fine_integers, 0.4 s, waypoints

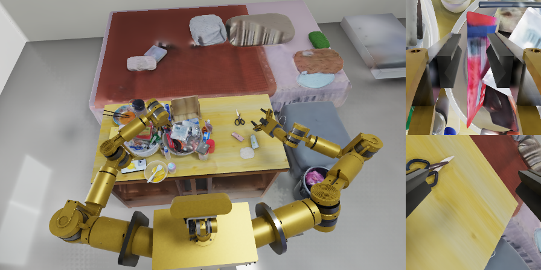R 646 -378 173, 83 17 -53, 51 -62 60, 78. L 619 183 128, 24 -3 -97, 24 -97 9, 25. Camera -166 1 1322, 52 -3 -85, -8 -100 -1
64637,-37806,17343,22319,11895,13416,7845,61938,18279,12817,30317,3935,3692,2534

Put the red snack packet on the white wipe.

64632,-37787,17340,22326,11892,13420,7976,62175,18285,10843,30356,3938,3641,2608
